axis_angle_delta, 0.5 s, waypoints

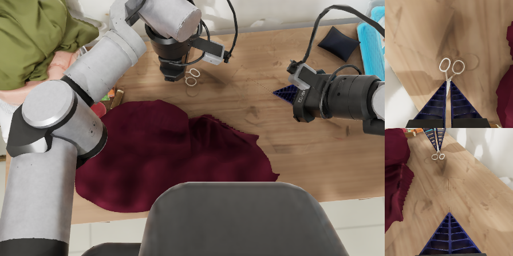R 415 -171 31, 31 69 -66, 91 -42 0, 0. L 483 61 12, -2 -9 -100, -98 18 0, 10. Camera 119 1 862, 25 3 -97, 0 -100 -3

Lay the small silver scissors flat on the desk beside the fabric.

right rotation: -0.58 -0.81 0.03 0.1; gripper: 0.0
left position: 0.0 0.1 2.0; gripper: 0.5
